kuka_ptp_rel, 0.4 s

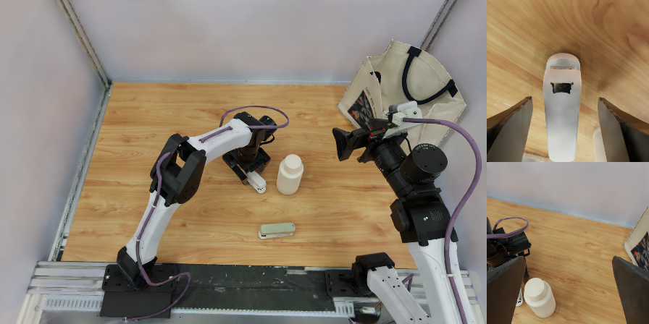R joints 9 38 52 -13 -12 3, 270 -227 376, 93 36 -1, 36 -93 -5, 92. L joints -41 133 108 -64 -8 -82, 329 2 27, 10 9 -99, 66 -75 0, 66. Camera -174 10 970, 50 2 -86, 2 -100 -1

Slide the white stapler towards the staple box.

L: PTP_REL {A1 0.00, A2 -0.08, A3 -0.17, A4 0.06, A5 0.00, A6 0.03}
L: GRIP(65.4)
